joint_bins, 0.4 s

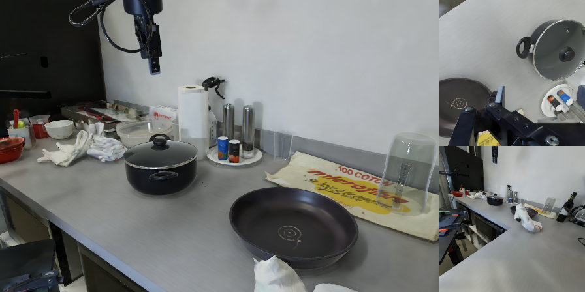R joints 8 -21 5 -124 17 112 8, 460 178 424, 9 28 -96, -1 96 28, 88. Camera 329 -525 499, 36 86 -35, 92 -39 0

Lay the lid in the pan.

131 146 145 131 121 143 146 255
